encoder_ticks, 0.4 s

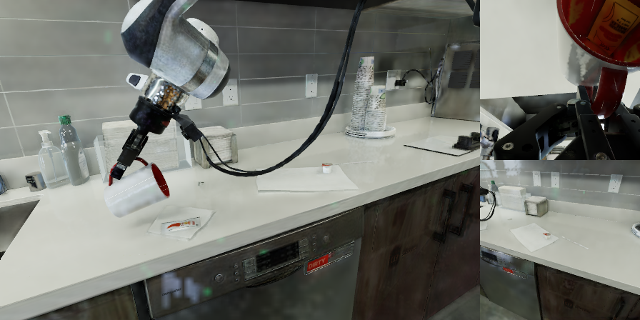R joints 4 30 31 -99 26 147 -74, 615 444 137, 8 59 -80, -99 14 0, 12. Camera 42 398 314, 88 -36 -31, -40 -92 -5
2091,2391,2396,921,2343,3720,1203,12

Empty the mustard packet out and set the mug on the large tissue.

2093,2395,2395,929,2343,3717,1204,0
